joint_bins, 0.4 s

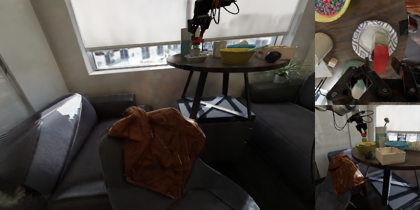R joints -4 26 0 -73 -8 115 4, 760 -81 136, 25 -14 -96, 10 99 -12, 52. Camera 172 519 154, 78 -42 -47, -50 -86 -6

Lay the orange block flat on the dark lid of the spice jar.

130 126 128 140 127 114 128 157
